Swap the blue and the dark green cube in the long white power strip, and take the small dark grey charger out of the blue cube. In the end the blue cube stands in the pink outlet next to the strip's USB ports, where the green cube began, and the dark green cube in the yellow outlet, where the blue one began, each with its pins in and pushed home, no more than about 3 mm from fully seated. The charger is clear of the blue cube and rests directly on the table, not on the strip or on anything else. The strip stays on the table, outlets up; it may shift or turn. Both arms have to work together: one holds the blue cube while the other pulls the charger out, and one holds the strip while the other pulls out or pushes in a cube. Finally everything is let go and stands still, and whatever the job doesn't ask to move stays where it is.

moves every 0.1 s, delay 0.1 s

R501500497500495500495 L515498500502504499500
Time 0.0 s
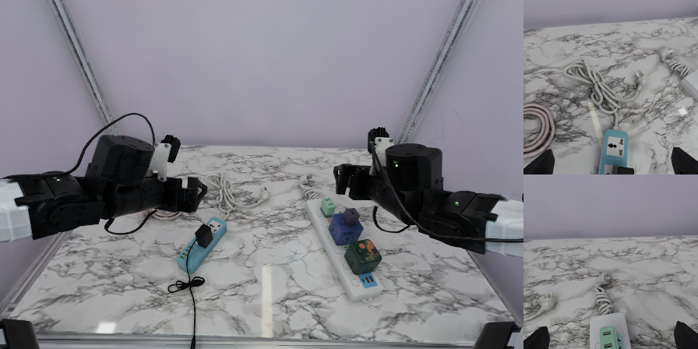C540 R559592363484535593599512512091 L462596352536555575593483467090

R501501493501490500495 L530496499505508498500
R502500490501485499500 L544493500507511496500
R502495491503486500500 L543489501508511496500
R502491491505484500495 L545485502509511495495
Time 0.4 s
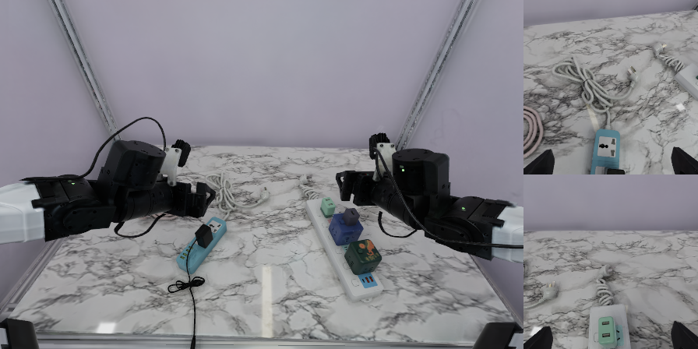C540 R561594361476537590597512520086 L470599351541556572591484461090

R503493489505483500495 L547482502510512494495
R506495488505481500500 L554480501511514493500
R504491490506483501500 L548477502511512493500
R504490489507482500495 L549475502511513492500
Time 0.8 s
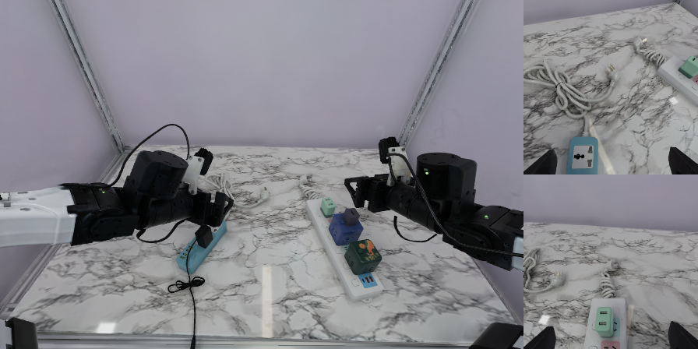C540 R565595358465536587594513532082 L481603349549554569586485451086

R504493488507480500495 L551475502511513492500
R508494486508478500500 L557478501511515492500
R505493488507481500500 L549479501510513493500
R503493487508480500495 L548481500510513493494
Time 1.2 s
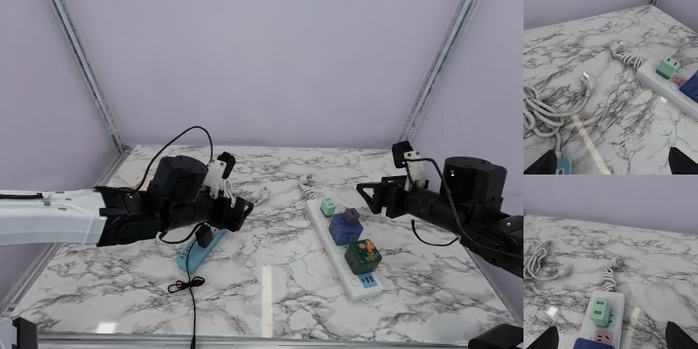C540 R570596355454534582589513544077 L494604349557551565579486441086

R503495486508478499495 L549480500511514492494
R508499484509477499500 L556481499512516491500
R506497487508481499500 L548481499510514492500
R502499485508478499495 L548483498510515492500
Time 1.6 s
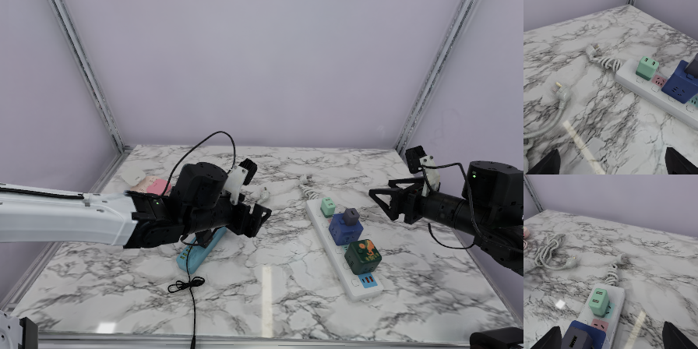C540 R575598353444532576582512556073 L505608348565548559572487432081

R502500484509477499495 L550481498511515491500
R507506484508476499500 L556484498512517491500
R506506486507480499500 L547484497510515492500
R500510485506478499500 L546487497510516492495
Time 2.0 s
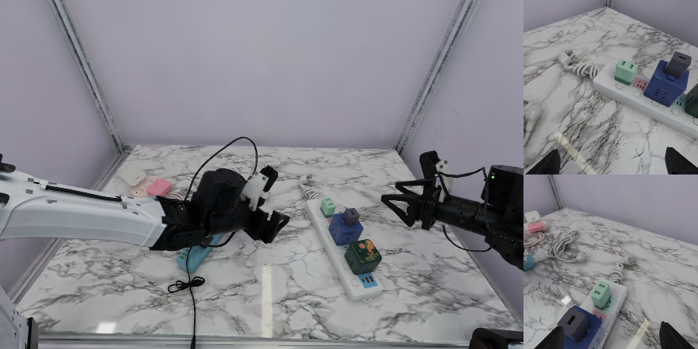C540 R579598351433528569573507568069 L516612347573545552563489423081

R499512484506476499500 L547486497511517492495
R502514484506476499500 L555488497512520491500
R502508487506481499500 L545488496510516492500
R497502489508480500500 L543492494510518492500
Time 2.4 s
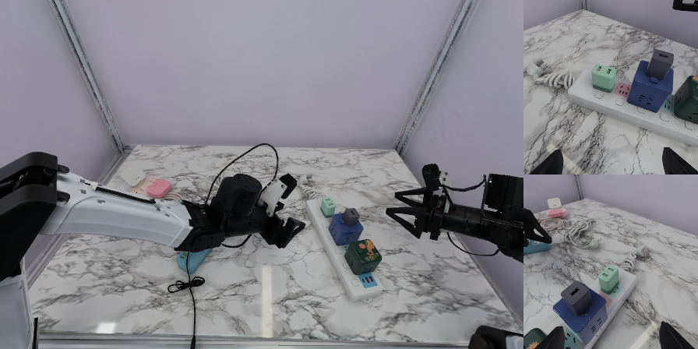C540 R581607348423529557561508579069 L527616347580542543551491415076

R494499491509480500500 L540490495511518491500
R496499494508480501500 L543489497512519491500
R497499494506484501500 L536489497510516492500
R495498495505486502500 L529489499509514492500
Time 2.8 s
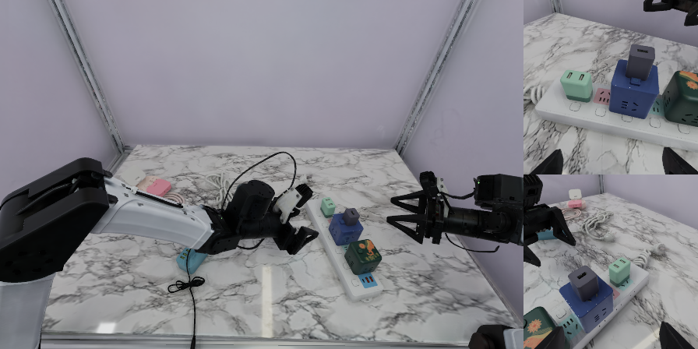C540 R581610347416529545548504588069 L536622346586539533539493408076

R494496496505488503500 L524486502508511492500
R494496500503489504500 L522485504508510492500
R494495501503491504500 L519487504508509493500
R494493501502492505500 L516487505507507493500
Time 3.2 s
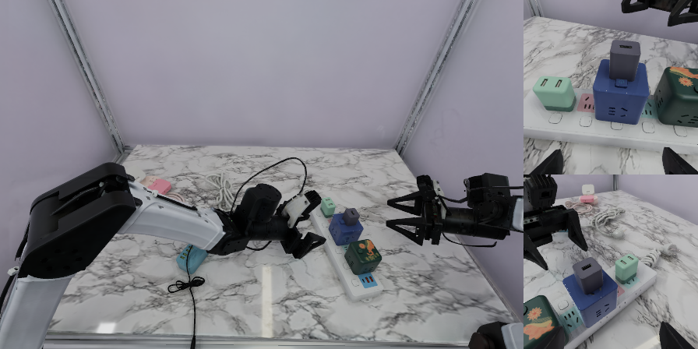C540 R581612347413529539542502591069 L540624345589537527531494405076

R494492500502493505500 L515486507507506493500
R494491501502493505500 L514485508507505493500
R494491501502493505500 L514485509507505493500
R493491500502493505500 L513484508506505494500
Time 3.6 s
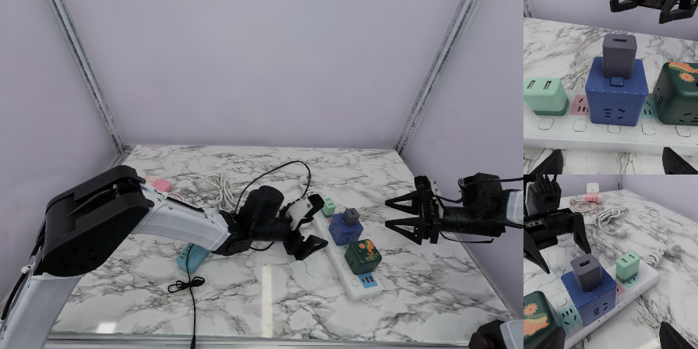C540 R581614349411529536538501593069 L542627345590536524527495404076

R494490499501494505500 L511482507506504494500
R494489498501496505500 L509481506506503494500
R494488498501497505500 L508481505505503494500
R495487498501497505500 L508481505505502494500
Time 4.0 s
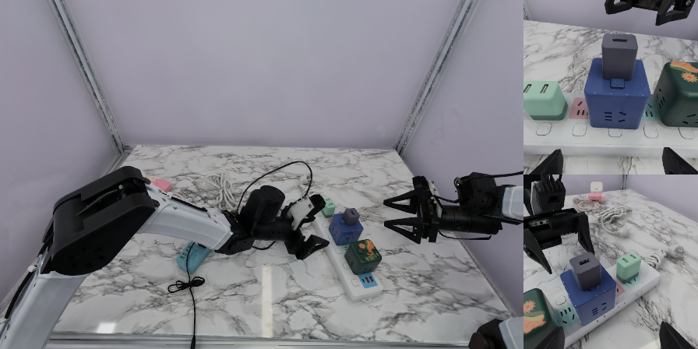C540 R580614349410529534536501593069 L543627346591535522525496403076

R494488498501497505500 L508481505505502494500
R496488498501497505500 L507483505505501495500
R497491499501498504500 L504488504503501496500
R499495500 L502495502
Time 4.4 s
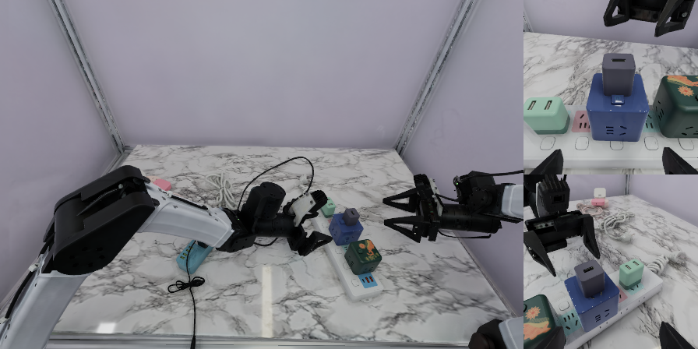C540 R579611349409525532533501594069 L545622347593530522524499403076

hold
L500503500
L500502499
R500502501
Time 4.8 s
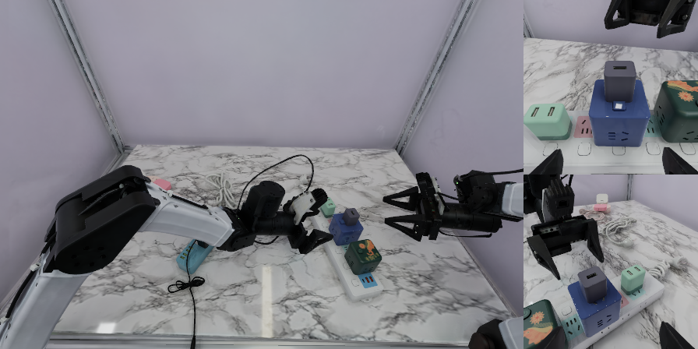C540 R579610348408523532533501594069 L545622347593529522523499403076

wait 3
L509503499500502501500
L519506498501503500500
L518506497500503501500
L510511496499502502500
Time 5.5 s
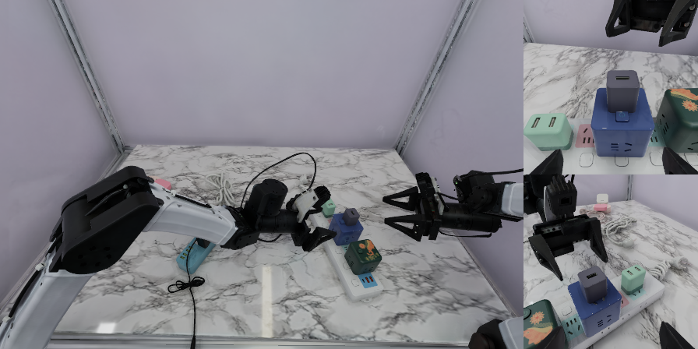C540 R579611348408523531533501595069 L549621350594526522523500403076

L502512493498502504500
L501507492499502503500
L501507492499502502500
L501506493
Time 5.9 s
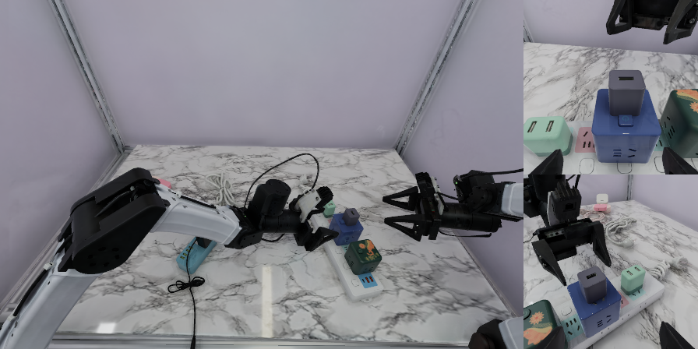C540 R579611349408523531533501595069 L549622350594528521522500403076

L509508495
L515511498
L523513503
L526514505
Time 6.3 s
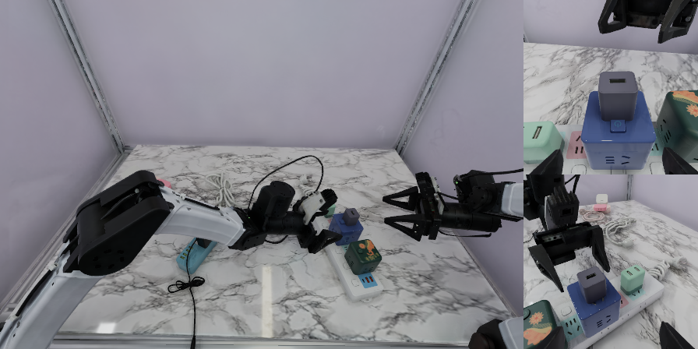C540 R579611349408523532533501594069 L553624348594528519520500402076

L517510505
L508507504
L500504503499498502500
L499500504
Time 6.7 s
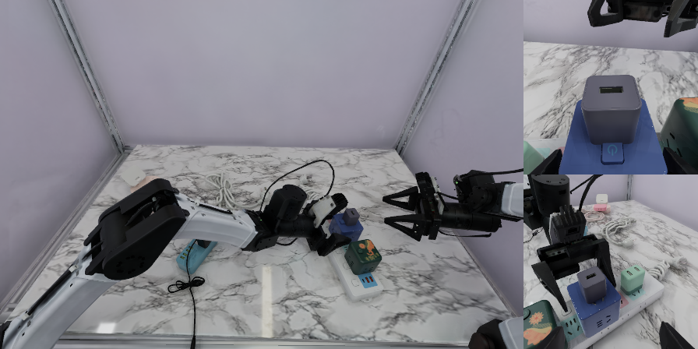C540 R579611349408523532533501594069 L558627348594529518519499402076

L499499504500498501460
L499499504500498500460
L499498504500498500460
L499498504500498500460
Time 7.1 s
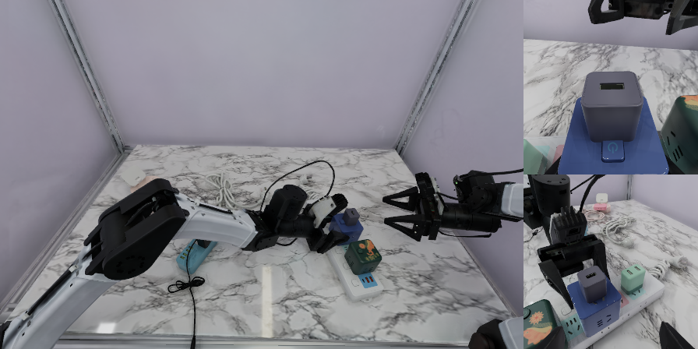C540 R579611349408524532533502594069 L558628348594530518519499402059

L499498503500498500460
L500498503500498500460
L500498503
L500498503
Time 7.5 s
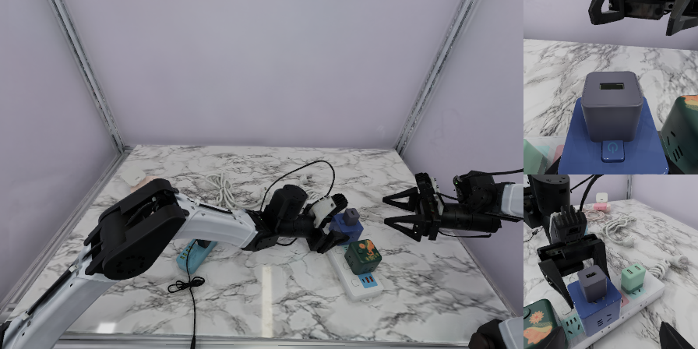C540 R579611349408524532533502594069 L558628349594530518519499402059

L491511502498502503490
L483524501496506506490
L477535499494509509490
R493499503 L472534498494514509490
R485498506501500499500 L467532499493518508490
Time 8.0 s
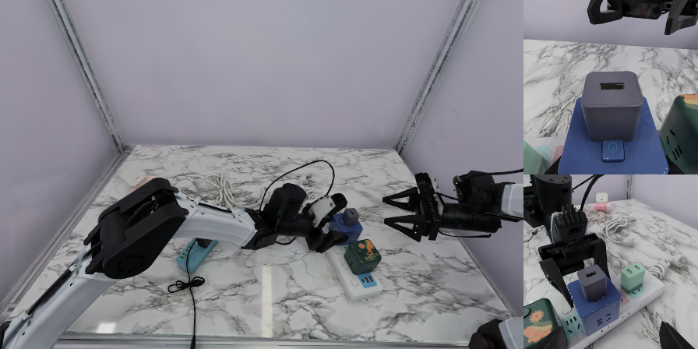C540 R578611349408524531533502594069 L557628349594530514515499401059

R477497505501499499500 L463530499493520508490
R475493506503499499500 L460528499493521507490
R476491507504499499500 L459527497493522507490
R476492508504499500500 L460525495494523507490
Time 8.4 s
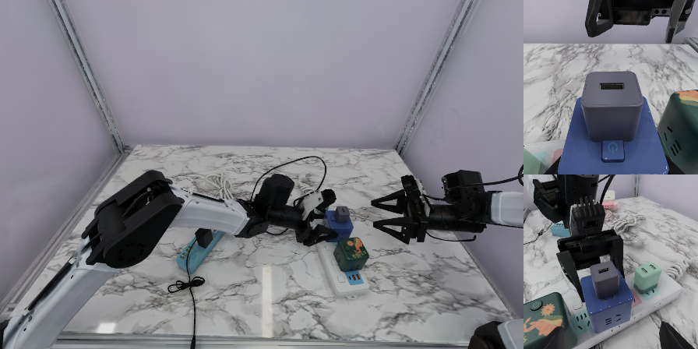C540 R570613347407525527529504596069 L551628351596529499499499400059

R476493507503499500500 L460524493494523507490
R475492507504499500500 L461523493494524507490
R477491507504500500500 L463522492493523507490
R480491507505500500500 L466521491494522506490
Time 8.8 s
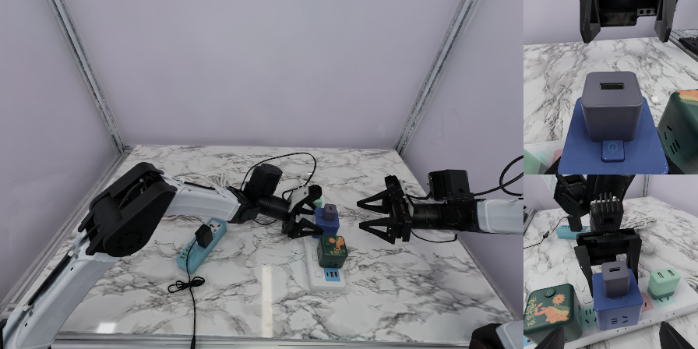C540 R562613347406525523525505597069 L544628353594530485485499401059

R484491508504501500500 L470520489493520504490
R488491507504501500500 L477520487493516504490
R490493506504501500500 L482520485493512504490
R492495504503501500500 L486520484493509503490
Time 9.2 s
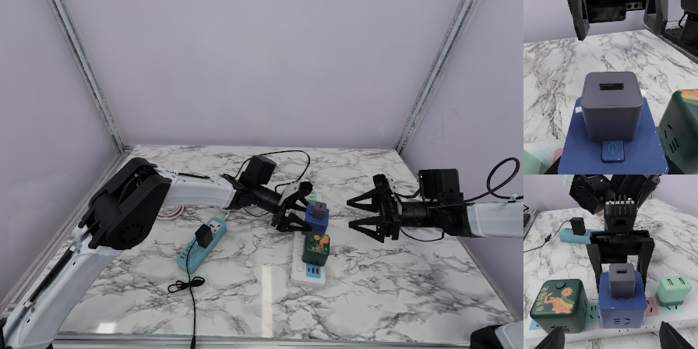C540 R556612347406525521523504597069 L539628355591532474472500404059

R492496503503500500500 L488520484492508503490
R492496503 L489520484492507503490
R492497503503500500500 L489520484492507503490
R495497504 L490519485492507503490
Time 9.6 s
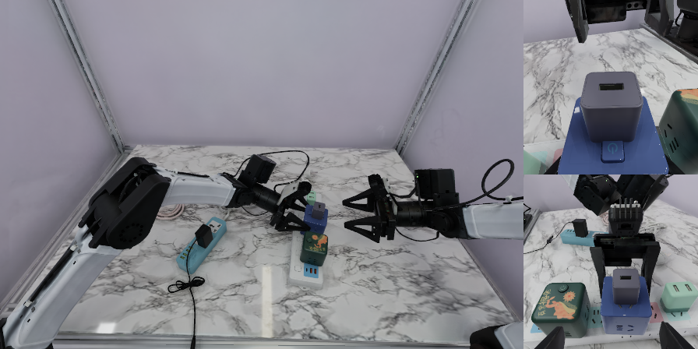C540 R553612346405525520521504598069 L538628355591532472471500404059

R498498505 L491519485492506503490
R500498505 L493518486492504504490
R500498505 L495517489494503504490
R500498505 L495517491494502504490
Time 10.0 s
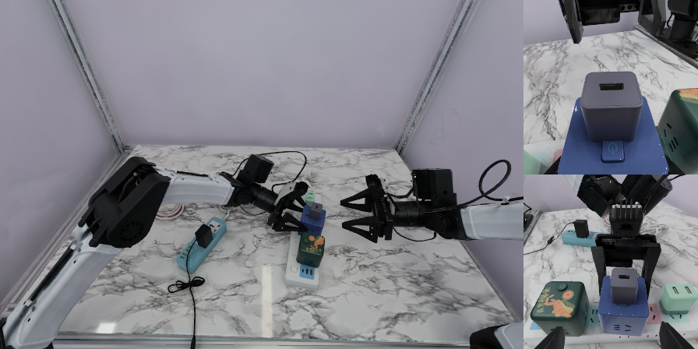C540 R553612346405525520521504598069 L537628354590530469468500405059

R500498504 L495517491494501504490
R500498504 L496517492494501505490
R500499503 L496517492494501505490
L496517492494501505490
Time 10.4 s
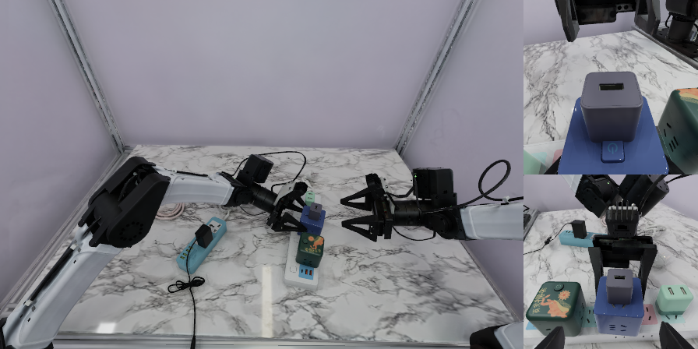C540 R553612347405525521522502597069 L536628354590530468467500406059

L497517492494501505490
L497517493494500505490
L497517493494500505490
L497517493494500505490
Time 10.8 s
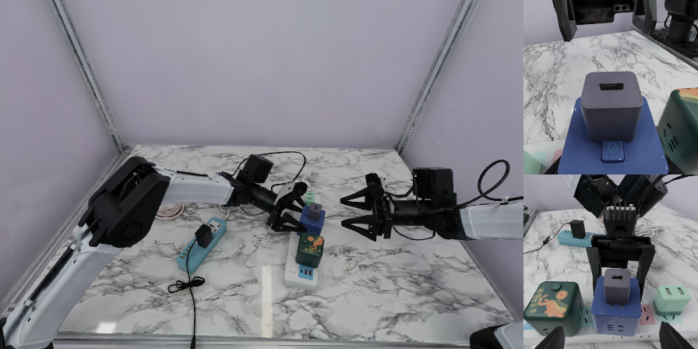C540 R553612347405525521522502597069 L536628354590530468467500406059

R492500509502505500500 L497517493494500505490
R484501518505511500500 L497517493494500505490
R476508518504512501500 L497517493494500505490
R473512516502512501500 L497517493494500505490
R474509516502509501500 L497517493494500505490
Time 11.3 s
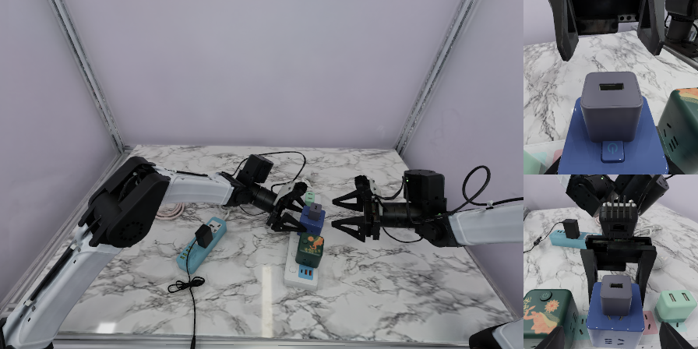C540 R547615349407526526527501596069 L536628354590530468467500406059

R475504516503506501500 L497516493494500505490
R481498515503504501500 L497516493494500505490
R486495514504503501500 L497517493494500505490
R492491513504503502500 L497517493494500505490
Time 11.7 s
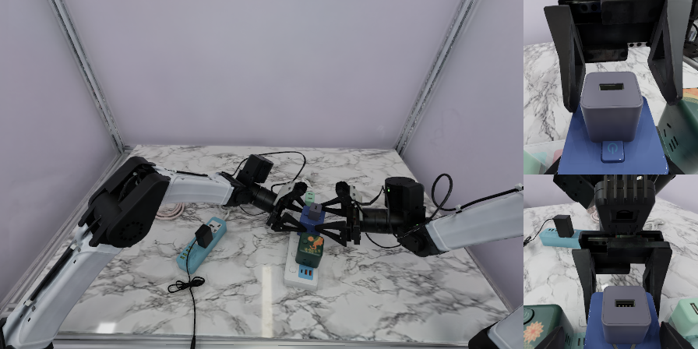C540 R539620350408527528530502595069 L536628354590530468467500406059

R496492511503503501500 L497517493494500505490
R499492510503502501500 L497517493494500505490
R499492509502502501500 L497516493494500505490
R499492508503501501482 L497517493494500505490
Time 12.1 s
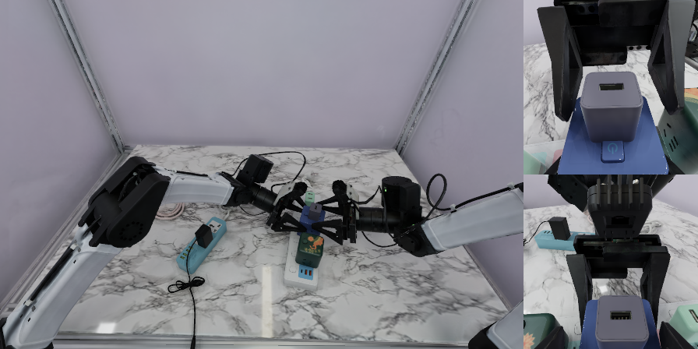C540 R538620351408526530531502595069 L536628354590530468467500406059

R499492508503501501482 L497517493494500505490
R499493507503501501488 L497517492494500505490
R500494505 L497517493494500505490
R500497503 L497517493494500505490
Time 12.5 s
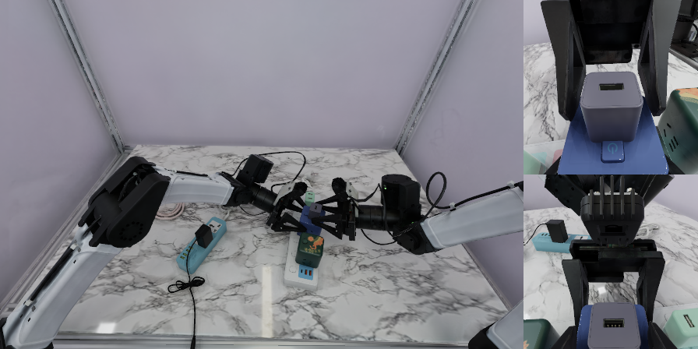C540 R538619353408525531532501595051 L536628354590530468467500406059

R500498501 L497517493494500505490
R500499501500500500460 L497517493494500505490
R500499500500500500460 L497517493494500505490
R500499500500500500463 L497517493494500505490
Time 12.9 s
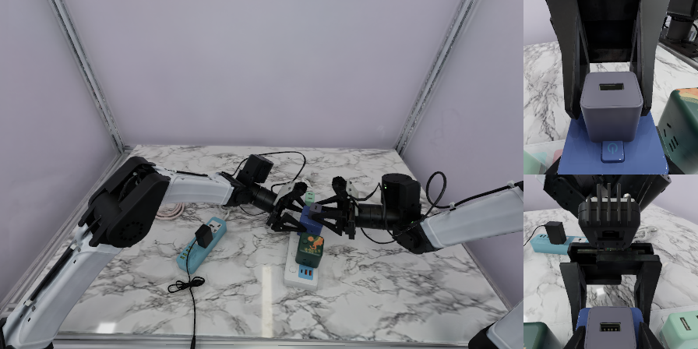C540 R538618353408525531532500595028 L536628354590530468467500406059

R500500500500500500473 L497516493494500505490
R500500500500500500473 L497517493494500505490
R500500500500500500473 L497517493494500505490
R500489500502500501490 L497517493494500505490
R499479501504499502490 L497517493494500505490
R498469502509498504490 L496521492493500506490
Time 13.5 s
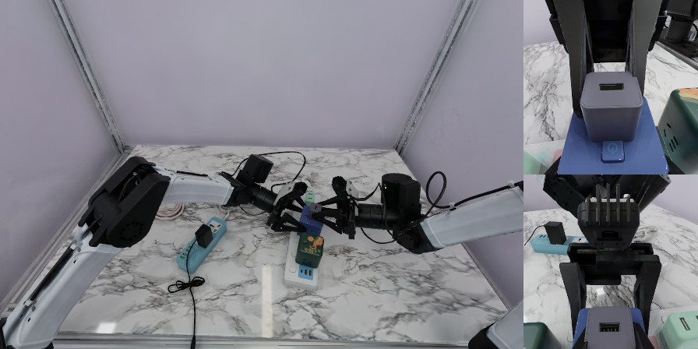C540 R538618353408525531532500595028 L536628354590530468467500406059

R497459502513498505490 L495525492493499507490
R495449503519497508490 L493533492491498510490
R494440504523496509490 L492541492490497512490
R493430506528495512490 L491544492489496514490
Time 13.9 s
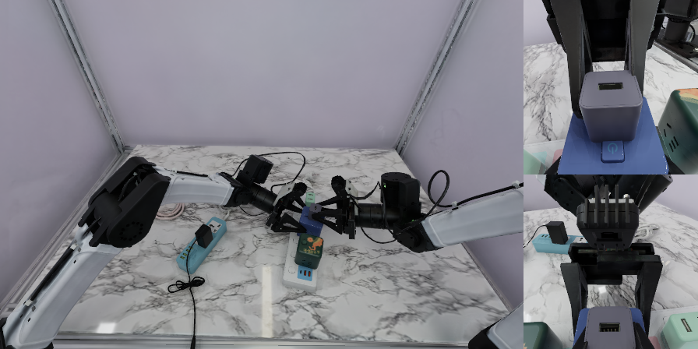C540 R538618353408526530532502595028 L536628353590529467465499406059

R492420507532495513490 L490548492489496515490
R491410507533494514490 L490548492489496515490
R491400507534494514490 L490548492489496515490
R491391508534494514490 L490547492489496515490
R492389506533495513490 L491547492489495515490
R502430497513498503490 L492547491490495515490
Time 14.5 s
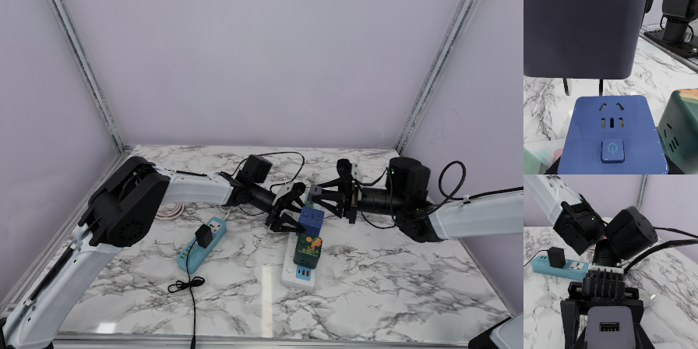C540 R535591357406507532530479593029 L536628353590529466465499406059

R510478491492500493490 L492547491490495515490
R519503489480501487490 L493543492490496514490
R526509489476502484490 L494539492491496513490
R535517486474503483490 L495535493492496511490
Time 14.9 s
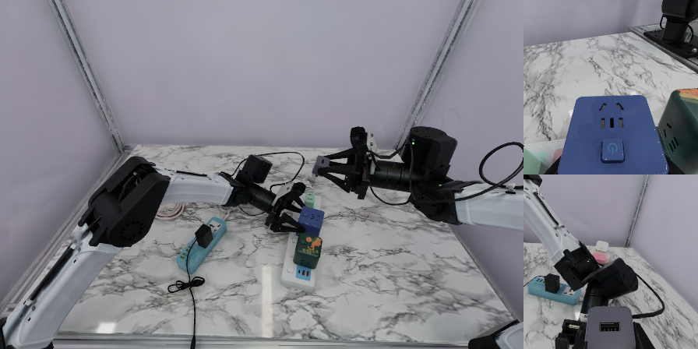C540 R538582356407513533531483593029 L536628353590529466465499406059

R540524481473503482490 L496532493492497510490
R529525480478500486490 L496532493492497510490
R517522480484498491490 L496532493492497511490
R505516482491496495490 L496532493492497511490
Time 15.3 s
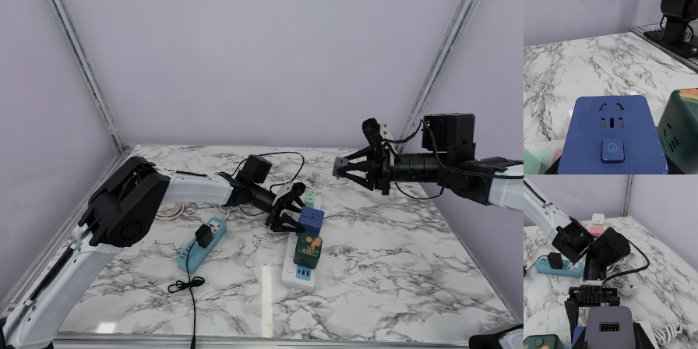C540 R548585355412532535536497593029 L536628353590529466465499406059

R502510486495496498490 L496532493492497511490
R500504488498496499490 L496532493492497511490
R500501490499496500490 L496532493492497511490
R499500491500496501490 L496532493492497511490
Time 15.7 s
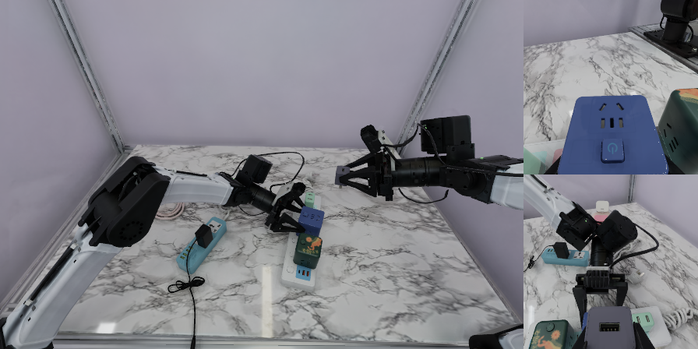C540 R549588353412535532535500594029 L536628353590529466465499406059

R499498494 L496532493492497511490
R500499497 L496532493492497511490
L496532493492497511490
R501502500 L496532493492497511490
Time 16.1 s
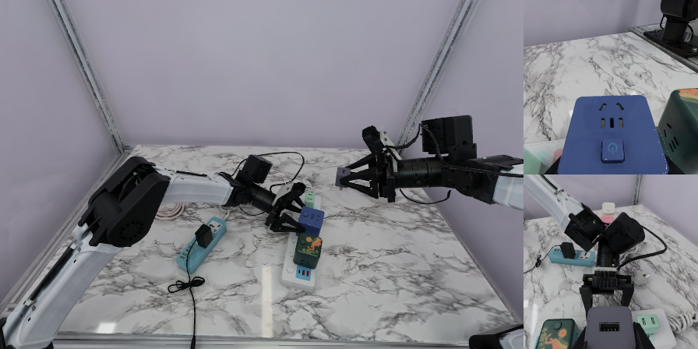C540 R548587351411534529531500595029 L536628353590529466465499406059

R501502501 L496532493492497511490
R501503501 L496532493492496511490
R501503501 L497532493492497511490
R501503501 L496532493492497511490
R501503501 L496532493492497511490
R500502501 L496532493492496511490
L496532494492496511490
